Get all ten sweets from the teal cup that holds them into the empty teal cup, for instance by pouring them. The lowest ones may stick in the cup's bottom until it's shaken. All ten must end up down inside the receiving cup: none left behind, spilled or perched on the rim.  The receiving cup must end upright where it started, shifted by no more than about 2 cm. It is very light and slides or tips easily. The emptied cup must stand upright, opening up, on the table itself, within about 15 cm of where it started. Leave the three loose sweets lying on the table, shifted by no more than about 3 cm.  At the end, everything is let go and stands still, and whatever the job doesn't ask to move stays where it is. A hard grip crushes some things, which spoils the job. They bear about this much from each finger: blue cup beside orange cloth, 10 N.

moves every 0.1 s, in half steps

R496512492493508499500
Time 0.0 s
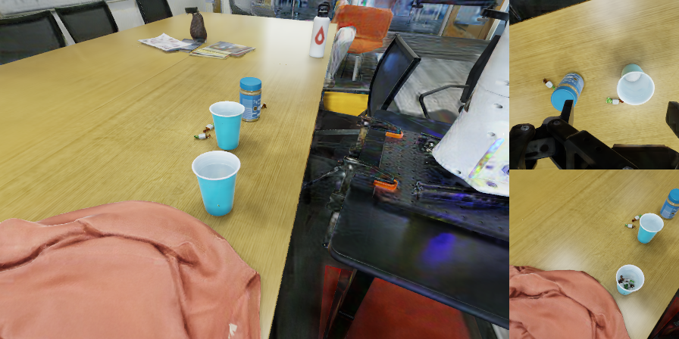C537 R517514425499598518445515417087e610405354

R495524483486514502500
R491544470476526501500
R486558460466534501500
R482568455462540500500
R479572452459542500500
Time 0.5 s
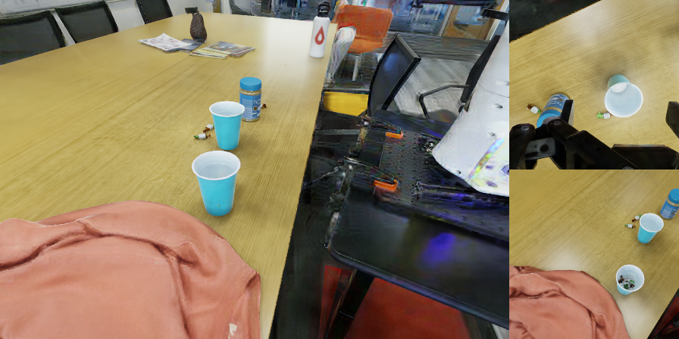C537 R516523419499600503433501426087e606405358

R478572451457542499500
R476570450457542499500
R475570449457544499500
R476570447457544499500
R476570447457544499500
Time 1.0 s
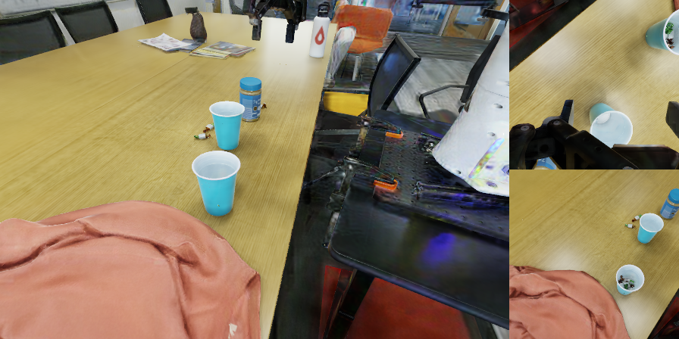C537 R513537409496597477416484448087e595406365

R476570447458542497500
R475570449459542500500
R472570449459540500500
R472570452459540500500
R474570453460540501500
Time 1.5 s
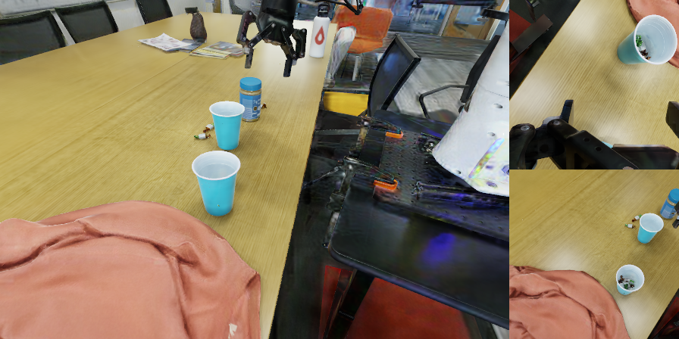C537 R510550399487589456406475478087e585409372

R472570455459540503500
R474570456459540503500
R474568459456540503500
R473568460456540503500
R472566462456540503500
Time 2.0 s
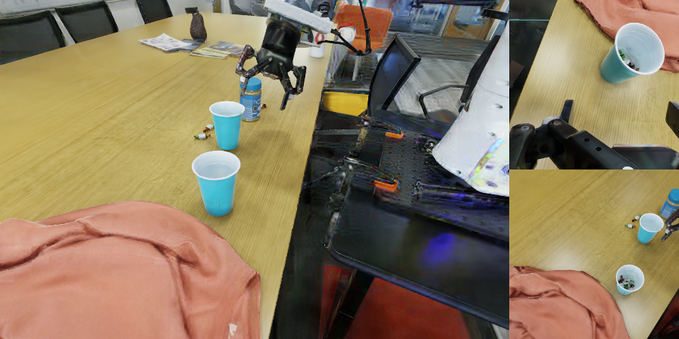C537 R508563390473576441404473509087e573416381

R472566462458540505500
R469564462458540505500
R469562462457540506500
R468562466457542506500
R468560469457542506500
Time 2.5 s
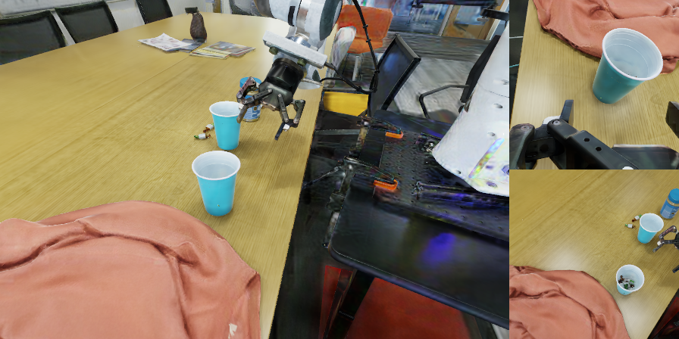C537 R505575382456560433411478539087e564426391

R469560472459542506500
R468556476459542506500
R473540486471532505500
R473534489472528506500
R473528491475528506500
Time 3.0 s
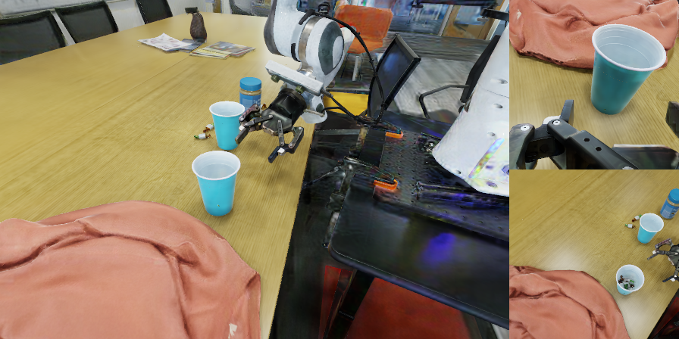C537 R502585377441545433421488561087e559438401

R473524491475526506500
R479520494481522505500
R481518498482520503500
R483514499485520503500
R483512499483520505500
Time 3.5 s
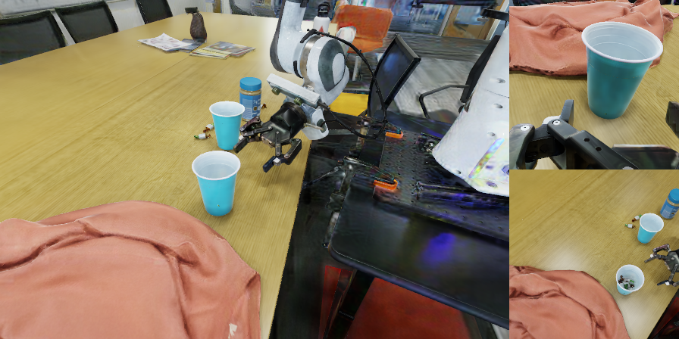C537 R500589375434538436429495570087e557446406

R481512498483520505500
R483514499483520505500
R484512500486516504500
R486508502490512502500
R487502503495508503500
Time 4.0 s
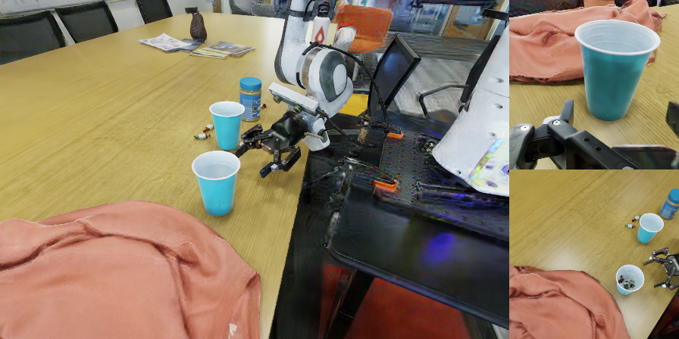C537 R499591374429533438434500575087e557450410

R489498504496506502500
R489494504497506503500
R489494504497506503500
R492496504
R497498503
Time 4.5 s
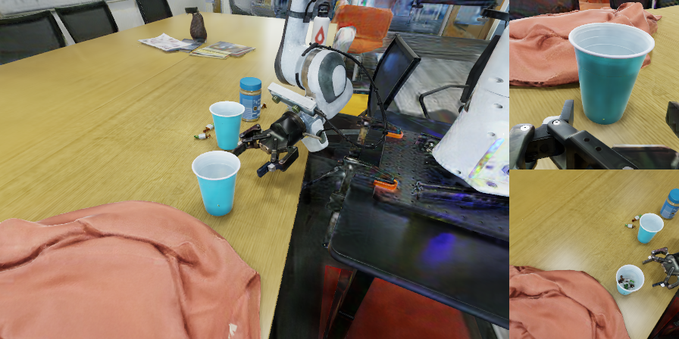C537 R498591375427531439436500577087e557451410

hold
hold
hold
hold
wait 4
R479512481500494500500
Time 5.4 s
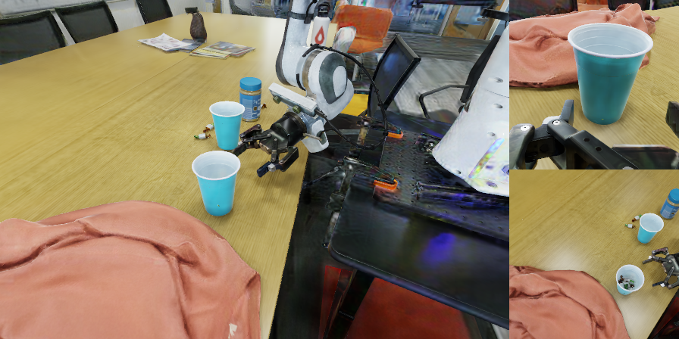C537 R498591375426531440437500577087e557452411

R460524463500488500500
R463526463501488498500
R461534456501484496500
R463536457502484494500
R471530466502488494500
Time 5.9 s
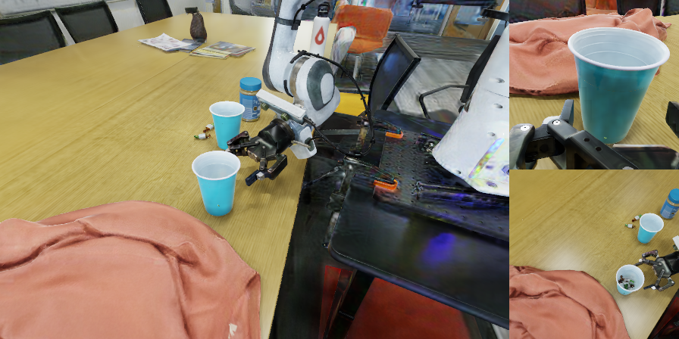C537 R491593368429529435432498573087e553455410

R473528470501488493500
R477526474501490493500
R484522482501492493500
R487520482501492493500
R489518481500492490500
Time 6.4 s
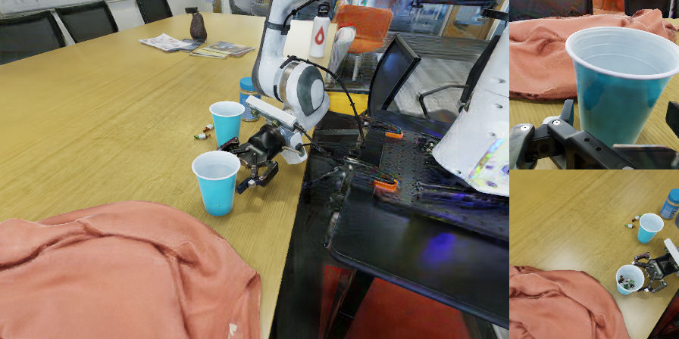C537 R486595365432528433429497571087e550458408

R491516485500494490500
R493516484500494490500
R493516484502494491500
R493516484501492493500
R491516482501492493500
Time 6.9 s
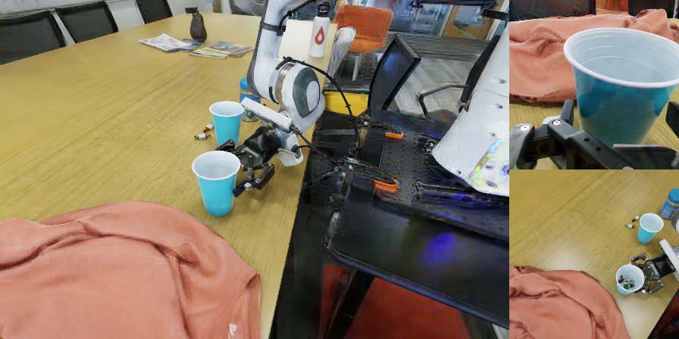C537 R484595363433528431428497569087e549459407

R491516482500494490500
R493516484500494490500
R497514487500494490500
R499512492502494491500
R502512494502496491500
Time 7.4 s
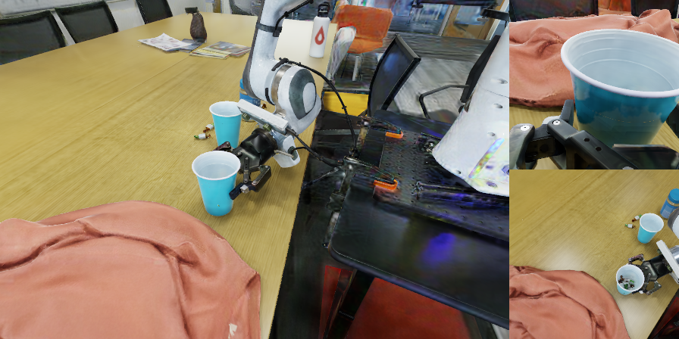C537 R483596361434528431427498568087e548460406

R504512495501496493500
R504512495501496493500
R504510495501496493500
R504508495499496494500
R503504497
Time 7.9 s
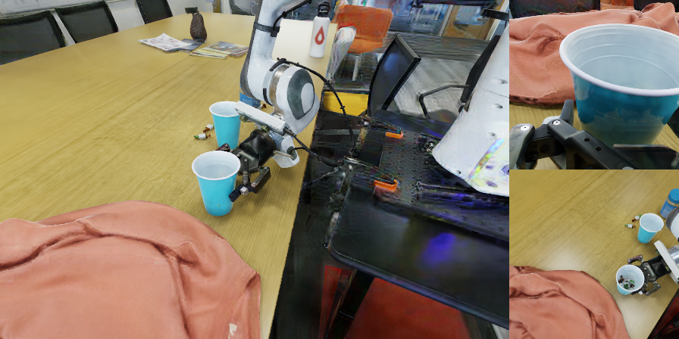C537 R483597360435531430427500568087e547460405

R504502501
R506500502
R505500504
R504500501
hold
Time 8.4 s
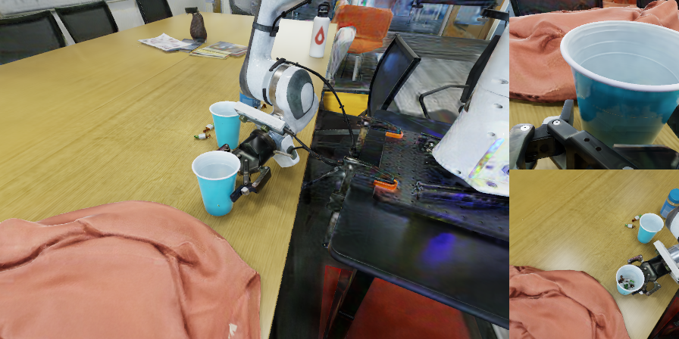C537 R483598360437531429426501567087e547460405

hold
hold
hold
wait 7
R499498502502500501489
R499498502502500501489
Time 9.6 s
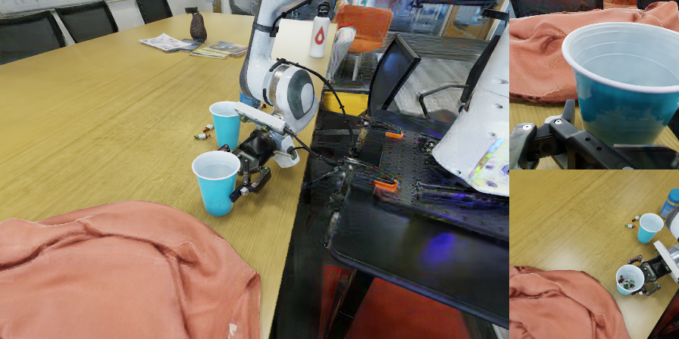C537 R483598360437531429426501567081e547460405

R499498502502500501491
hold
hold
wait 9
R502460501
R502420501
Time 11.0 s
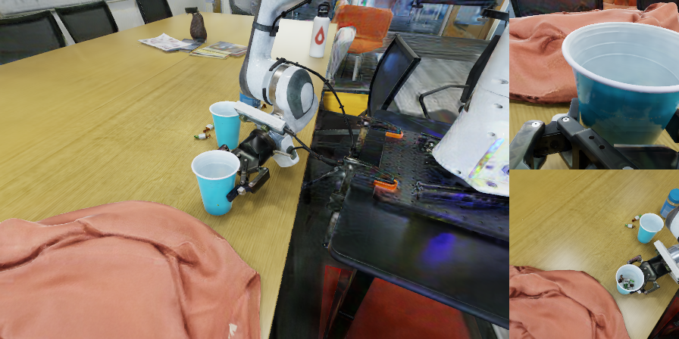C537 R483597360436531429426499567076e548458405

R501374508498506499500
R505340517500510497500
R506330543498518496500
R509332566498528496500
R512378556497524495500
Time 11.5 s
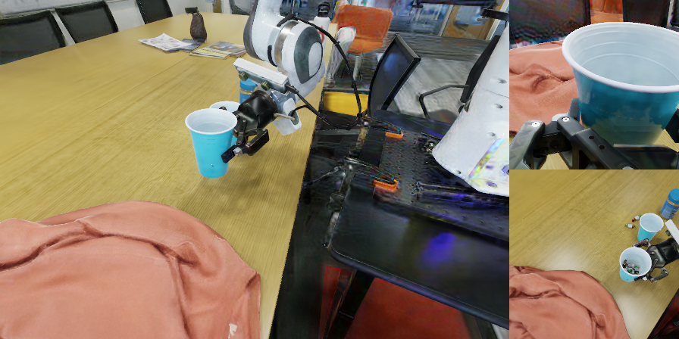C537 R481573367432531434430497571076e556440400

R513424531497518495500
R512460507495512496500
R505484494494508495500
R502492491494506495500
R498492496494506498500
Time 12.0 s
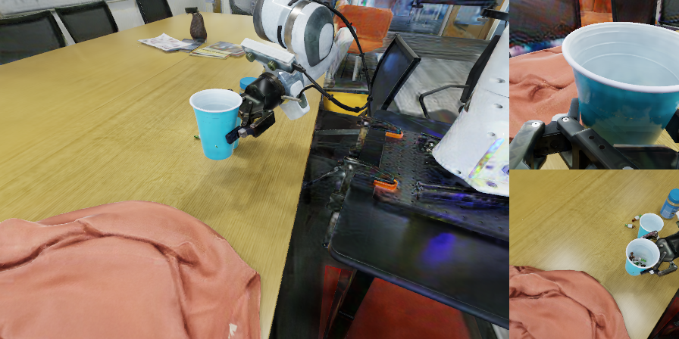C537 R483567370429531436433499574076e562432398

R497492497496506499500
R497492500
R497492500
R499492502
R499494502
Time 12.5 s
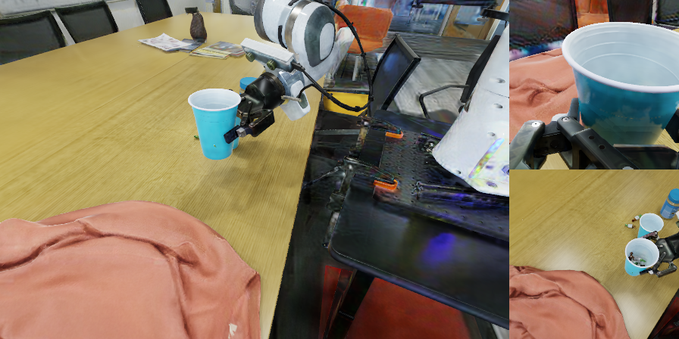C537 R483567370428531438434500576076e562432397

R502496501
hold
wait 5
R497486526500504500500
R496472553500510500500
R494458577500516500500
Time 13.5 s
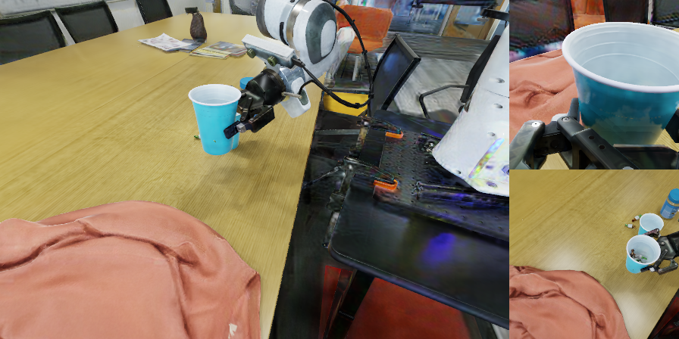C537 R482564373426530439437500577076e563431397

R496460569501514498500
R498464576507514503500
R500468577512514507500
R498472586517516511500
R501480565515512510500
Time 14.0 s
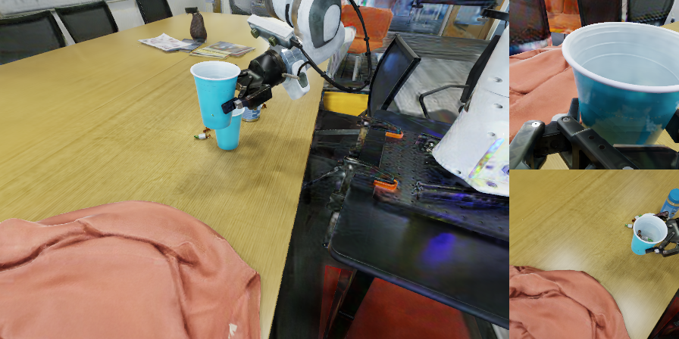C537 R481558388420531449445494583076e569427397

R500486570520512511500
R500490577523514513500
R497490590527514514500
R498494573523512513500
R496496579523512513500
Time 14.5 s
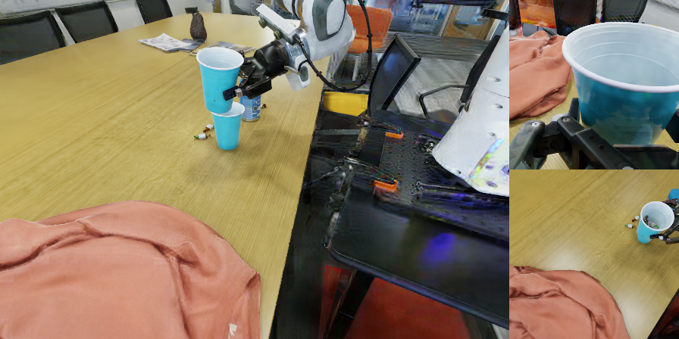C537 R481555401414530460453481586076e572425397

R492500586526512513500
R491502598530514514500
R490504582524510512500
R491510585525510510500
R490518589527512511500
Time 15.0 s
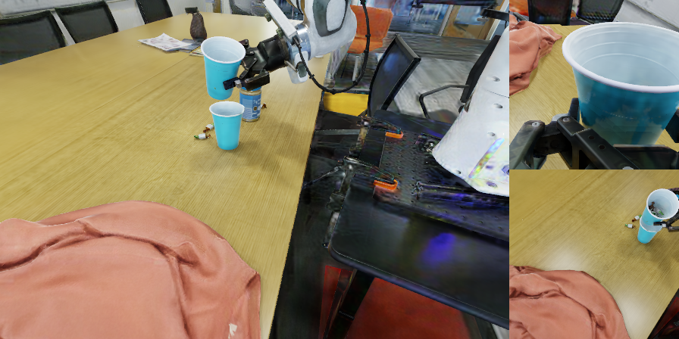C537 R481553416409529471462466586076e573425399

R487524600531514512500
R489528581525510510500
R489534584525510510500
R487540590528512510500
R485542601531514509500
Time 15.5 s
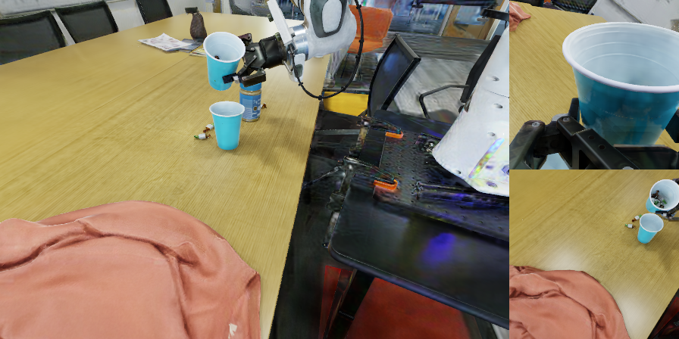C537 R480554431405527484472451582076e573428402

R488540578525510507500
R490544579525510507500
R489550581528512507500
R488552585531512507500
R490548569525510504500
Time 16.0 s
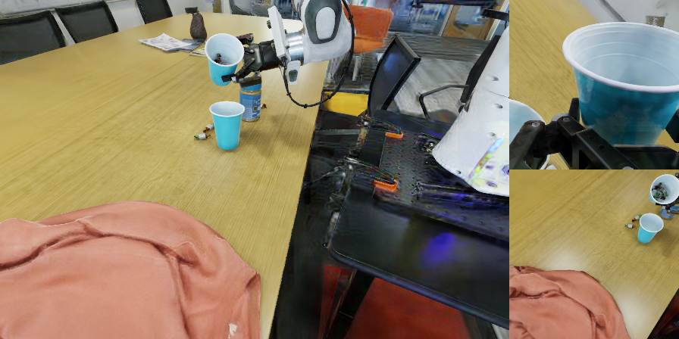C537 R479557445403524496482438576076e572433407

R491550559523506503500
R493550551523504503500
R492548548522504502500
R492548542519502502500
R494546536517502501500
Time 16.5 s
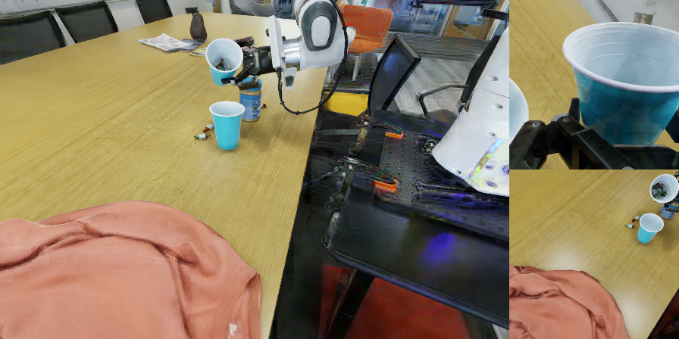C537 R479561452402521502486430570076e570438411

R495544532514502501500
R495542529514502501500
R496540527513502500500
R494540526513500500500
R497538523511500499500
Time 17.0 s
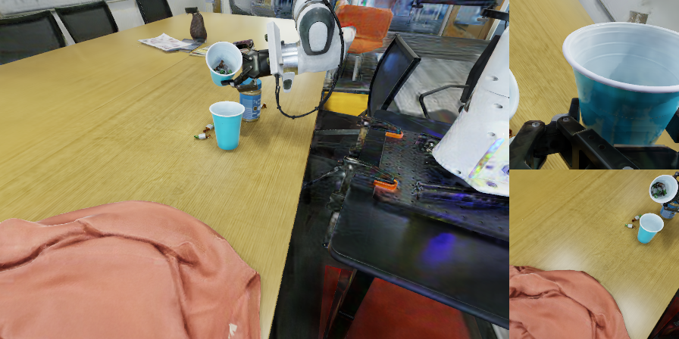C537 R478563456402520505488426566076e569441413

R496534517510500500500
R497532513508500499500
R498530509507500498500
R498530509507500498500
R498528506
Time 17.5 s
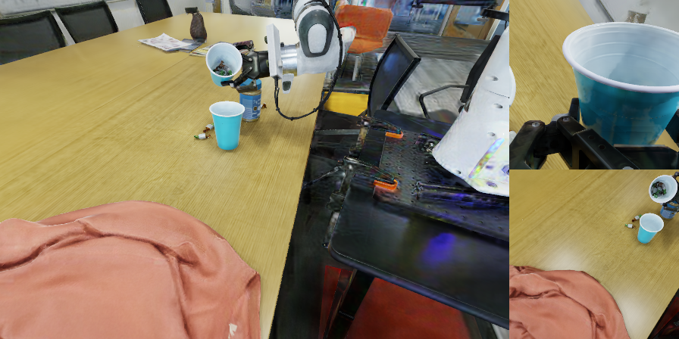C537 R478564457402519506489424564076e569442414

R498528506
R497522503
R496512502
R497502500
R497496497
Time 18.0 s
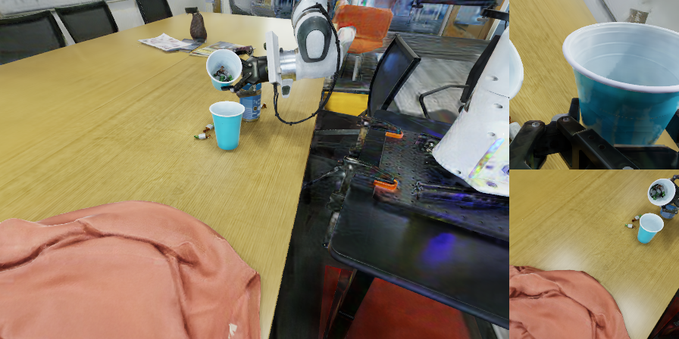C537 R478568458402520506488423563076e568445415

R498494496
R500496497
R501496496
R503496497
R501494498
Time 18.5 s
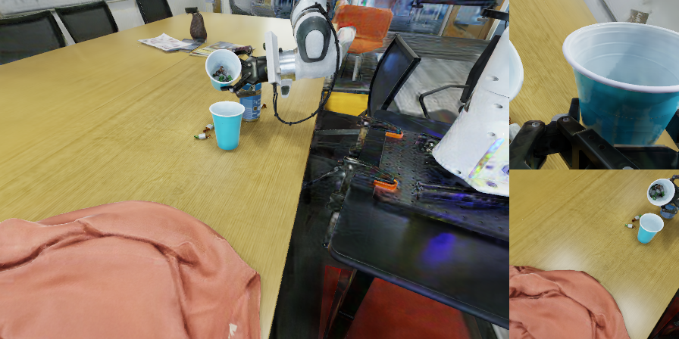C537 R477568458402520506488423563076e568445415

R503494500
R503494500
R503494500
R503496497
R503496497
R504498495
R504500495
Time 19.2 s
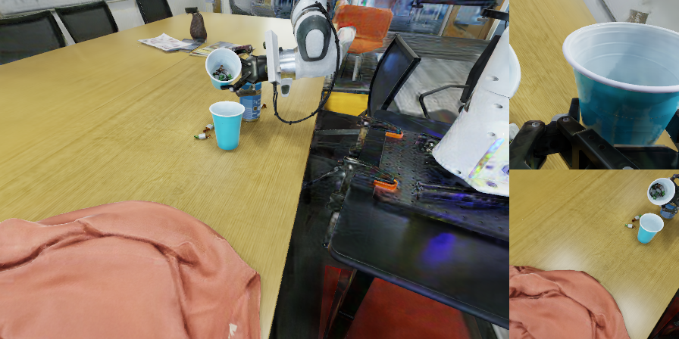C537 R478567458402520506488423562076e568445415

R503500497
hold
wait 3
R500500497509500502500
R501502496522498505500
R502502491538498507500
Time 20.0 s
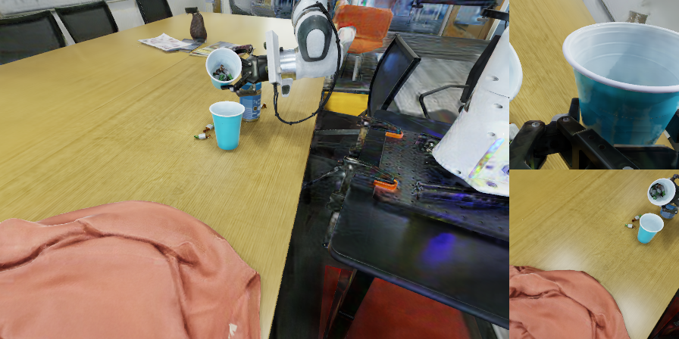C537 R478567458402519506489420559076e568445414

R502504488549500509500
R501508486555500511500
R501512483558500511500
R499514482559500509500
R501512483559500509500
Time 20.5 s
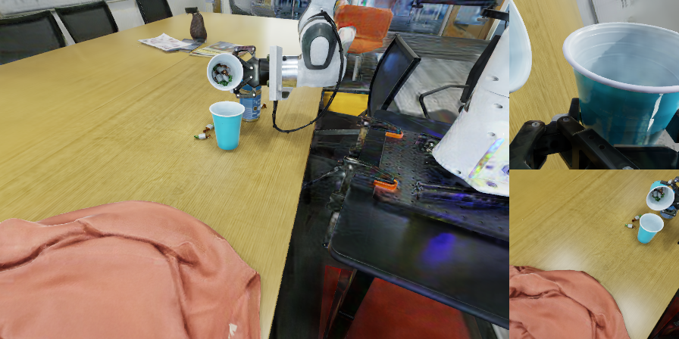C537 R478565455401510511494405531076e567446415

R501510480561500511500
R501508480561500511500
R501510480558502511500
R501512480557502510500
R502512481552502509500
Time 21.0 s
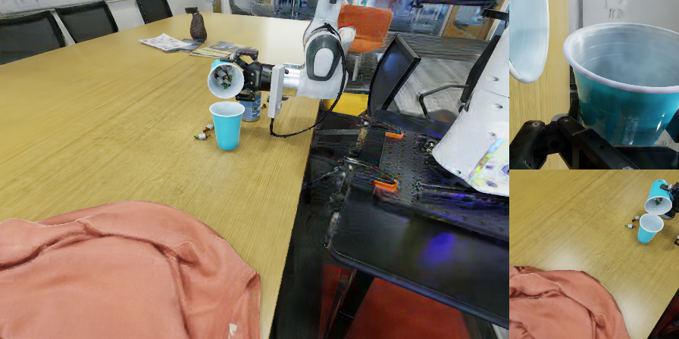C537 R479564451401499512501400498076e565449416

R502514481548502508500
R501510483545502508500
R501508480543500507500
R501506480543500507500
R500506477543500507500
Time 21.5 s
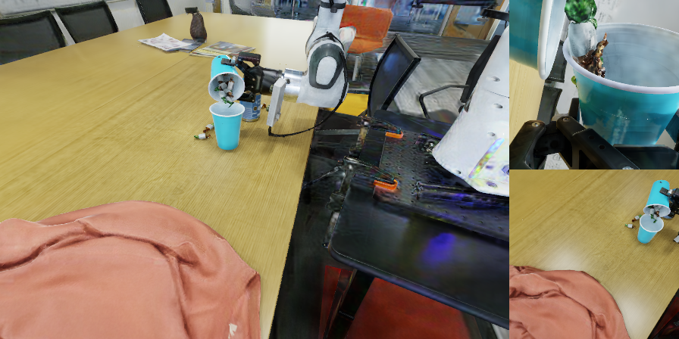C537 R480563447401491511505404473076e564453417

R502504476542500508500
R503504474542500508500
R503506471543500507500
R504506470543498507500
R504508467543498507500
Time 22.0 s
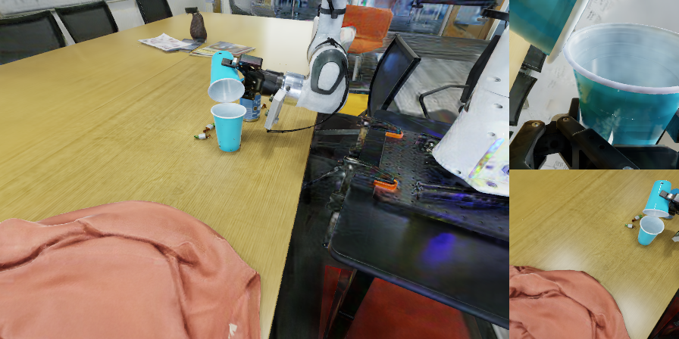C537 R480560444402484510509413451076e562455417

R504508467543496507500
R505508463543496507500
R506510461546496506500
R507510457551496507500
R506512454555496508500
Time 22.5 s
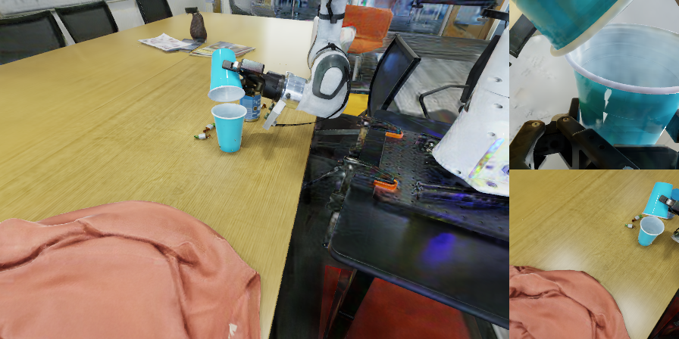C537 R481558440403478506512429431076e560457416

R508512452559494509500
R508514452559494509500
R506518454561494511500
R505520455561494511500
R502480466547494509500e470506476
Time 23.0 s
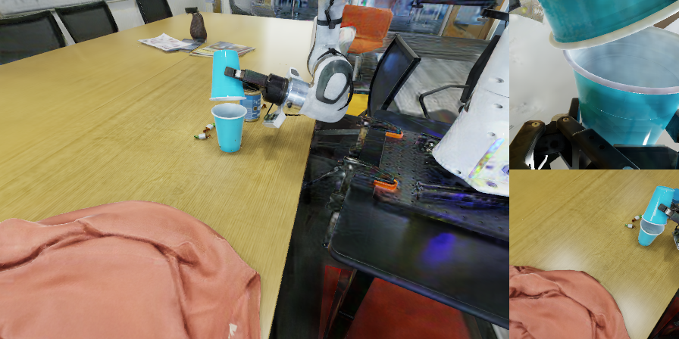C537 R483557433404472498515456412076e557459415

R499440476531494507500e480460464
R497474482519494502500
R497520485513498500500
R500546490508500499500
R503518493506502499500e477516487
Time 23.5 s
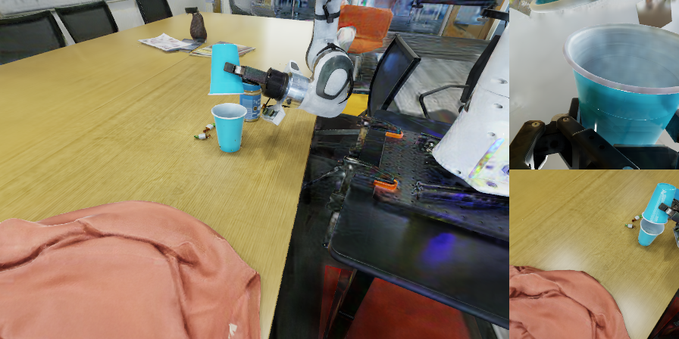C537 R483553431405471493518463409076e554457411

R503476497e484480475
R498496496506500499500
R495524493
R497552495
R498554499e469554493
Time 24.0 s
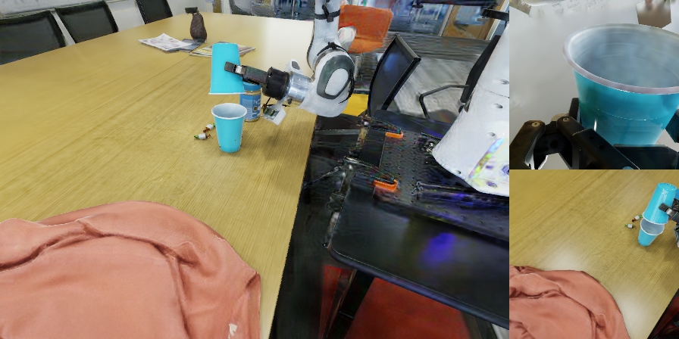C537 R483553430405471493517465408076e552457409

R499516502e474520481
R496470499
R493466497
R494474498
R498488499
